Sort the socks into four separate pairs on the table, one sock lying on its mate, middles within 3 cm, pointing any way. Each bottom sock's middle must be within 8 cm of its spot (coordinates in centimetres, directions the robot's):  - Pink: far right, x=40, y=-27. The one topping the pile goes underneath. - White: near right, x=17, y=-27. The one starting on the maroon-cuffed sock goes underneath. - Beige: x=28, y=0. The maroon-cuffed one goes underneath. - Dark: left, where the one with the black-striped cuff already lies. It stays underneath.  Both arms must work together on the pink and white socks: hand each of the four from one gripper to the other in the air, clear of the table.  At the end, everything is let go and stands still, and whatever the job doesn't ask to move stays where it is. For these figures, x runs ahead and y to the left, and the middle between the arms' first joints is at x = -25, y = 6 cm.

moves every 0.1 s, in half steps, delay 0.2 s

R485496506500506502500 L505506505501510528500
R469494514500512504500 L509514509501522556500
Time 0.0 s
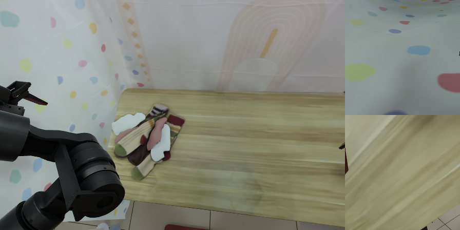C563 R620669288498600498563499422086e593637246 L402615307496597524484523404087e451594274

R437486526499522508500 L530528515493546541500
R410478537497532512500 L543538521482562516500e494544487
R389472546498536516500e406438523 L546544529477570507500
R377470549498540518500e401434518 L550550532473578507500
R371468550498540518500 L554550534472580505500
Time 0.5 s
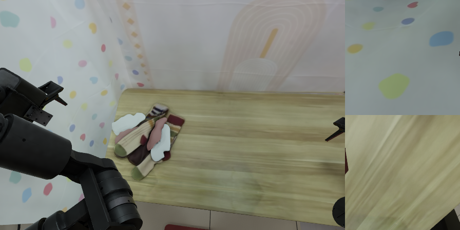C563 R603665295490599497541501409086e581629249 L410621312480595525438508422087e455604266

R373468550498540518500 L554550532472580503500
R373468550496540519500 L554550532474580499500e482508516
R373468550498540518500e451460494 L554552534475580497500e478506521
R383470546498536516500e465476490 L552554532477582495500
R396474543500530514500 L552554532479582492500
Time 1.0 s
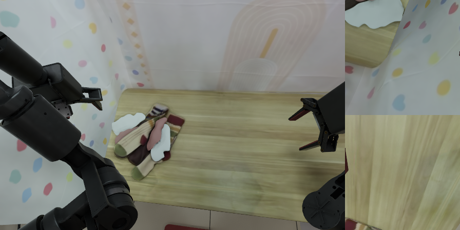C563 R570656308473596502497502400086e561614251 L425633322493599513401494490087e453606268

R425482529499522510500 L552558534484582488500
R448488516501512508500e495502495 L554562534490584485500
R475494509500506504500e518522500 L552566532495584491500
R494500503 L552570532500584496500
L552572532502584502500
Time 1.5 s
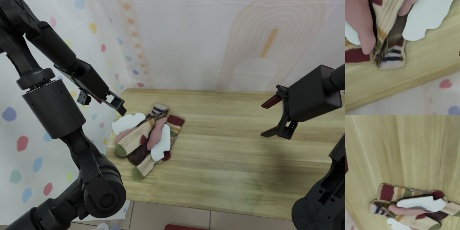C563 R552652315466594507480500402086e556611249 L441647332507600503425504566087e448608272

L550572530502584504500e468534506
Re529524505 L552572530503584506500e463530511
Re535528506 L546572533503584508500
R504502500 L544566527503576506500
L539560523502568504500
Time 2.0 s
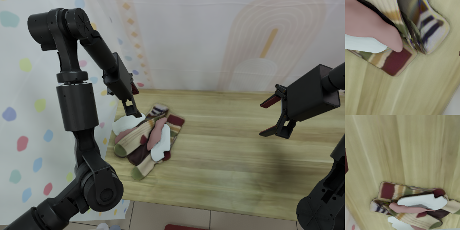C563 R553652315467594507480500402086e560614250 L456664341505600502499498600087e443614273

L526544517500548504500
Re533524506 L515530508500528502500
Re531520504 L504518502498512502500
R504504500 L498510496e489504505
L496506497
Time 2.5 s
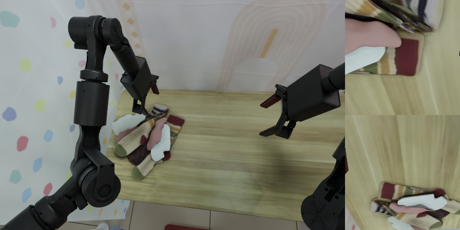C563 R553652315467594507479500402086e563616250 L463673346503600503538496592087e440614274

L496506497
L498506496
L496508497
L498504496
L500502498
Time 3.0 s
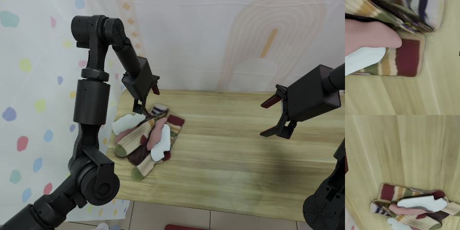C563 R553652315467594507479500402086e564617251 L463673346503600503538497592087e439614275

hold
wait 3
L504510498500500500460
L511520495500500500460
L521540491498502502460
L531556486498502502473
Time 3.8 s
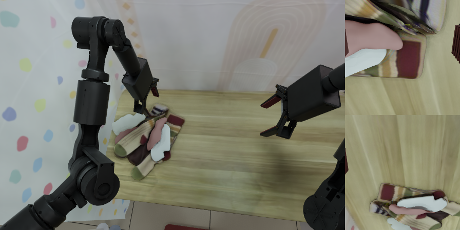C563 R553652315467594507479500402086e564617251 L463675346503600502537497593058e439615274

L531562486498500502493
L529568486
L517554492
L505542495e484512502
L502526498e482508504
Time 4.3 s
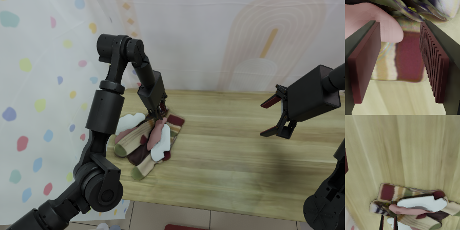C563 R553652315467594507479500402086e564617251 L471690343501600501538499592031e440618271

L498516498
L498508500
hold
hold
hold
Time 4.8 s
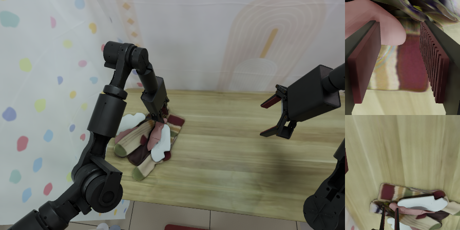C563 R553652315467594507479500402086e564617251 L471694343501600501538499592031e438621271

hold
L500502500
L500504500
hold
L500504500
L500504500
L500504500
L500504500
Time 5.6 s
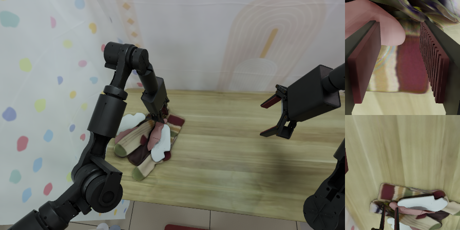C563 R553652315467594507479500402086e564617251 L471695343501600501538498592031e438621271

L500506500
L500500500
L500500500
hold
hold
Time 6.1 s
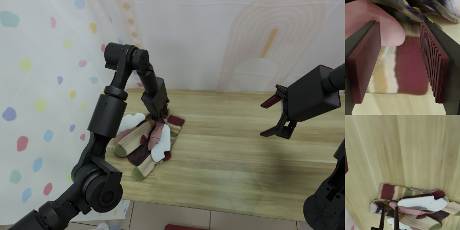C563 R553652315467594507479500402086e564617251 L471695343501600501538498592031e438621271

hold
hold
hold
L500506500
L500510500498500502500
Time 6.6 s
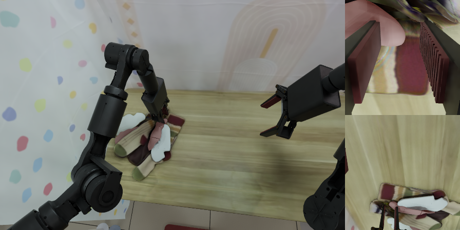C563 R553652315467594507479500402086e564617251 L471696343501600501538498592031e438621271

L497506494498500502468
L495500489500500502468
L494502487500500500480
L497500490500502500491
L498500496500500500491
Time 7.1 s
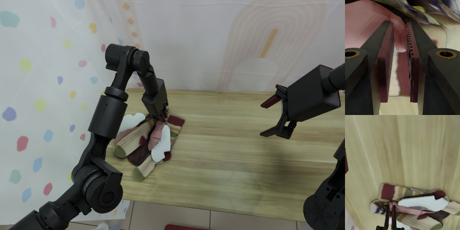C563 R553652315467594507479500402086e564617251 L470696342501600501538499593009e438622271

L500500498500500500491
hold
hold
hold
hold
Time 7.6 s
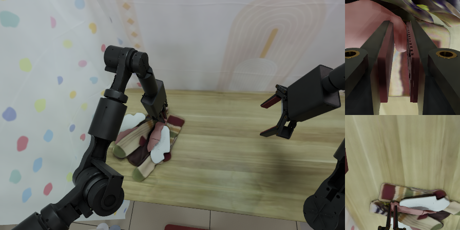C563 R553652315467594507479500402086e564617251 L470696341501600501538499593009e438623270

hold
hold
hold
L498494498
L498488496
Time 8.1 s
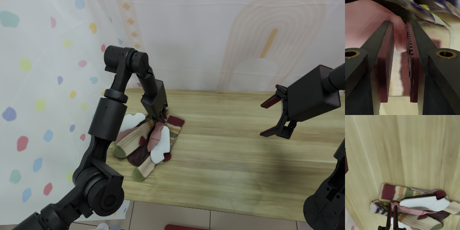C563 R553652315467594507479500402086e564617251 L470696341501600501538499593009e438623269

L497476492
Re519512504 L497464490
Re525514505 L494446485
L493430479500498500491
L499416478498484500491
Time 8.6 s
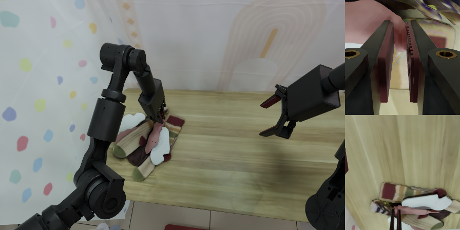C563 R553652315467594507479500402086e566618251 L468690338500600500538500593009e440622269

L505406477496474500491
L516400480494458499491
Re525512505 L524398483490444499491
R488498503500502504500e520512502 L541404491485430496491e513416537
R479496507503500508500 L552408500485416494491e509412537
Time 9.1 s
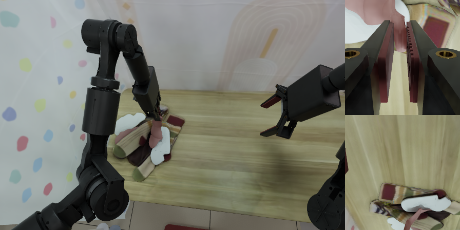C563 R552652315466594507479500402086e567619251 L471666331501600494505506600009e445612271

R447490512504502516500 L561422503485412492491
R426486517505504524500 L569434504485406490491
R404480520508506533500 L569448506487414490491
R388476524511508541500e476524469 L567462504488424487491e508484499
R396478521509506541500e488532467 L555476503491438489491e505506495
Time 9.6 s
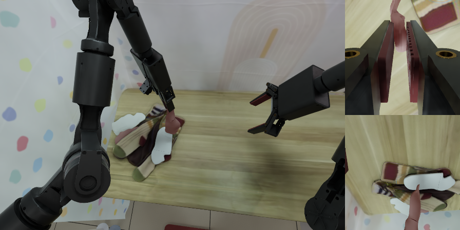C563 R538649319452587512476500403086e564621248 L486647331518598487428522566009e449596276

R415484516509504537500 L543488505495452491491
R441488511505506528500 L531492502497466494491
R460492505502504518500 L520496500498480496491
R478494501501500510500e519524494 L510498501500490498491e491508505
R492496499e526522501 Le487508508
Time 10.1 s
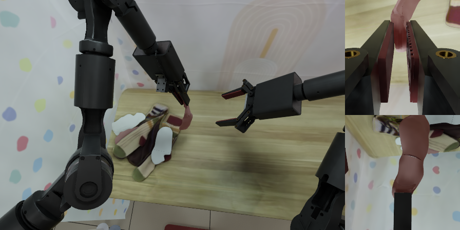C563 R519645324430569521471500404086e559625242 L496643332529595491409531529009e451595274

L496502502
hold
hold
hold
hold
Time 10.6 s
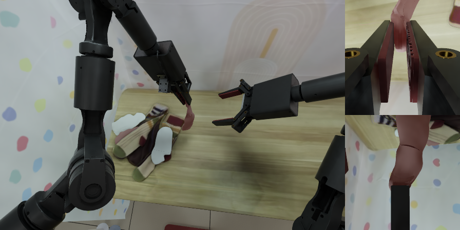C563 R518645323429567521472500404086e560627241 L497643332530595492409531528009e450597274

hold
hold
hold
hold
hold
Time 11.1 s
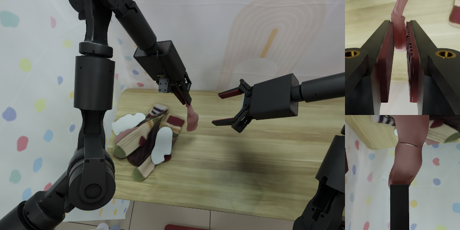C563 R517645323429567521471500404086e561627241 L497643332530595492409531528009e450597274

hold
R488502503496502500495
R479502507492502501495
R454502516483500506494e517482526
R432504524475498509494e523468540
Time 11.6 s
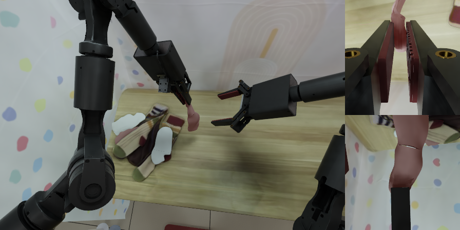C563 R516646324429568519470496405082e561625242 L497643332530595492409531528009e450597274

R428514525477498507494
R424520521479498507494
R435526512486498504500
R448528506
R464524504e514510500
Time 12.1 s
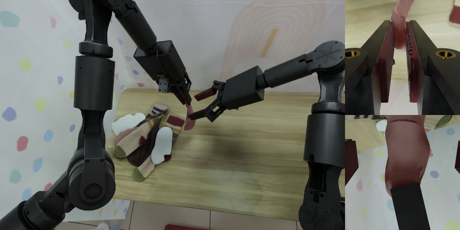C563 R497650329424565506472475407073e562619248 L497643332530595492409531528009e450597274

R478516501e523516503
R494510501500500500495
R500504500500500500495
R500500500500500500494
R500500500500500500494
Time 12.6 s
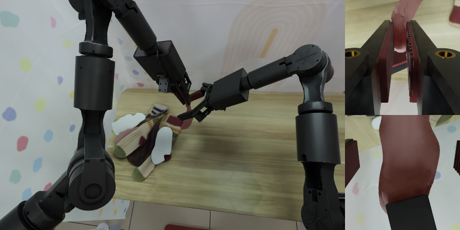C563 R492653330424565506472475407069e564619249 L497643332530595492409531528009e450597274

R500500500500500500495
R500500500500500500494
R500500500500500500494
R500500500500500500495
R500500500500500500494
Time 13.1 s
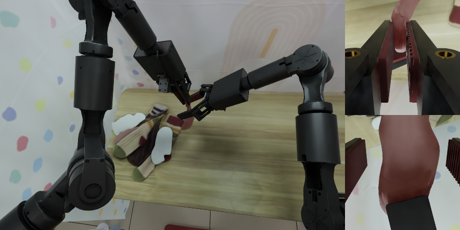C563 R492653330424565506472475407059e564619249 L497643332530595492409531528009e450597274

R500500500500500500494
R500500500500500500494
R500500500500500500494
R500500500500500500494
R500500500500500500494
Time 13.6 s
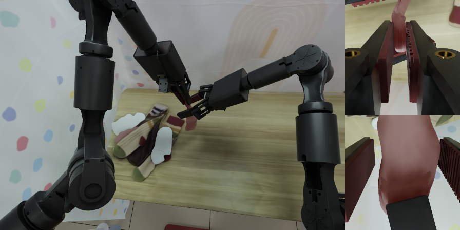C563 R492653330424565506472475407049e564619249 L497643332530595492409531528009e450597274

R500500500500500500494
R500500500500500500494
R500500500500500500494
R500500500500500500494
R500500500500500500495
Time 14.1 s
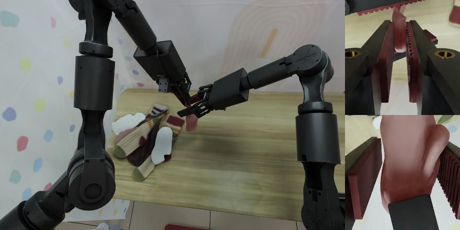C563 R492653330424565506471475407039e564619249 L497643332530595492409531528009e450597274

R500500500500500500494
R500500500500500500494
R500500500500500500495
R498500500500500500507
hold
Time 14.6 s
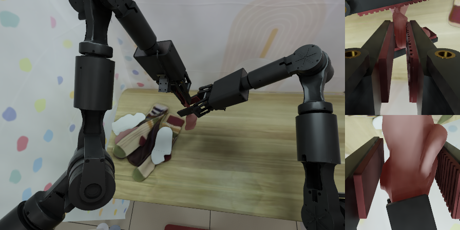C563 R492653330424565506471475408036e564619249 L497643332530595492409531527009e450597275

hold
hold
hold
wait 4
L500500500500500500531
L500498500500500500531
